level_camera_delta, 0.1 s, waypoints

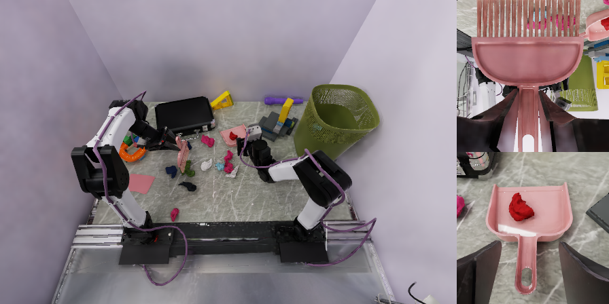R 91 762 522, -32 25 92, 94 -1 33, 64. L -194 669 428, 58 81 -6, 14 -2 99, 22. Camera 858, 2 86 52, 100 -2 0

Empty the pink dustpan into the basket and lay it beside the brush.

R500499500500500501499 L501500500500500500478
